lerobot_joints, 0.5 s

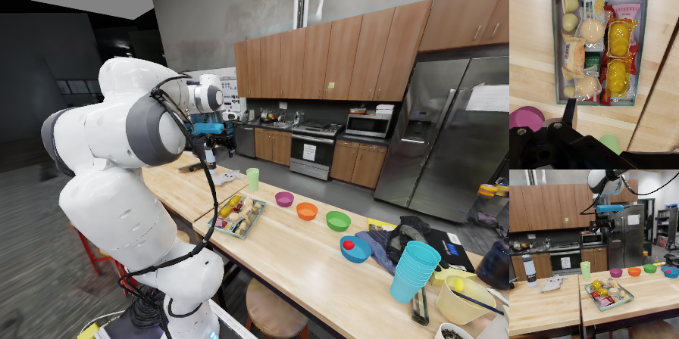R joints 13 -15 11 -112 1 99 17, 445 211 396, 2 -1 -100, -12 99 -1, 88. Camera -127 -335 701, 75 49 -44, 52 -85 -5
{"j1.pos": 13.2, "j2.pos": -15.2, "j3.pos": 11.4, "j4.pos": -111.6, "j5.pos": 1.3, "j6.pos": 99.4, "j7.pos": 16.7, "grip.pos": 100}

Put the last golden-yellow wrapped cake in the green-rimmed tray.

{"j1.pos": 13.1, "j2.pos": -16.8, "j3.pos": 11.0, "j4.pos": -112.0, "j5.pos": 2.8, "j6.pos": 97.1, "j7.pos": 15.9, "grip.pos": 100}
